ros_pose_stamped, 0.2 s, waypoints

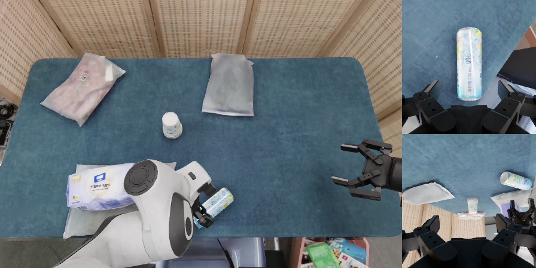R 391 -353 249, 34 74 -58, -91 42 0, 85. L 284 -2 108, -8 -33 -94, -74 -61 28, 85. Camera 230 3 851, 35 0 -94, 3 -100 1
right_pose: {position: {x: 0.3911, y: -0.3530, z: 0.2489}, orientation: {x: -0.478, y: 0.749, z: 0.248, w: 0.385}}
right_gripper: {position: 0.0846}
left_pose: {position: {x: 0.2836, y: -0.0017, z: 0.1079}, orientation: {x: 0.897, y: -0.407, z: 0.035, w: 0.170}}
left_gripper: {position: 0.0847}

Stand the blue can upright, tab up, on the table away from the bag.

right_pose: {position: {x: 0.3911, y: -0.3530, z: 0.2489}, orientation: {x: -0.478, y: 0.748, z: 0.249, w: 0.387}}
right_gripper: {position: 0.0848}
left_pose: {position: {x: 0.2797, y: -0.0234, z: 0.0501}, orientation: {x: 0.897, y: -0.408, z: 0.034, w: 0.169}}
left_gripper: {position: 0.0848}
